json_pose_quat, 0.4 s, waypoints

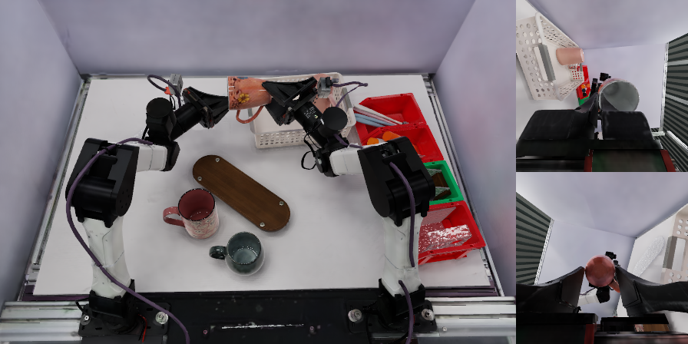R 488 -30 228, 73 64 24, 25 7 -96, 65. L 491 65 196, 67 -74 6, -7 1 100, 7. Camera -173 2 946, 52 -1 -86, -1 -100 0
{"right": {"position": [0.488, -0.030, 0.228], "rotation": [0.697, -0.576, 0.221, -0.366], "gripper": 0.065}, "left": {"position": [0.491, 0.065, 0.196], "rotation": [0.673, 0.647, 0.231, 0.276], "gripper": 0.007}}

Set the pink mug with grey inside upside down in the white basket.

{"right": {"position": [0.489, -0.030, 0.228], "rotation": [0.699, -0.573, 0.221, -0.367], "gripper": 0.024}, "left": {"position": [0.491, 0.065, 0.195], "rotation": [0.672, 0.648, 0.231, 0.275], "gripper": 0.036}}
